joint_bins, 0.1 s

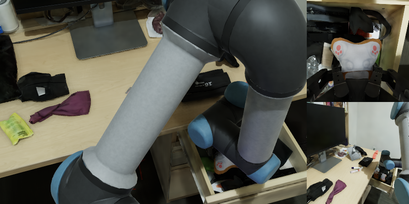R joints -246 -46 128 -172 -90 114, 303 -356 -130, 0 -1 -100, 0 100 -1, 56. Camera -194 32 851, 60 -19 -78, -30 -95 0

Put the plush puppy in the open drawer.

128 129 128 127 128 128 47
